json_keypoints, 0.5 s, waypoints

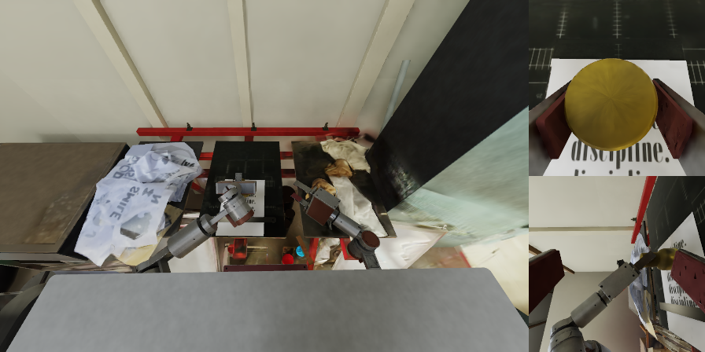R 433 -125 178, 67 74 -1, -1 0 -100, 84. L 529 110 84, 64 -1 -77, -2 -100 0, 48. Base. Head 0 54. Camera 64 4 795, 58 0 -81, -1 -100 -1
{"right": {"points": [352.6, -213.8, 178.8, 433.7, -124.6, 229.7, 432.3, -124.7, 125.7]}, "left": {"points": [452.8, 112.0, 176.4, 528.6, 76.3, 84.0, 530.0, 144.3, 83.9]}, "base": [0.0, 0.0, 0.000], "head": [0.000, 0.949]}

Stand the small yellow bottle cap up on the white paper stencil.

{"right": {"points": [352.7, -213.7, 178.8, 433.8, -124.6, 229.8, 432.5, -124.6, 125.8]}, "left": {"points": [453.6, 111.9, 174.4, 529.3, 62.3, 82.0, 531.1, 158.6, 82.0]}, "head": [0.000, 0.948]}
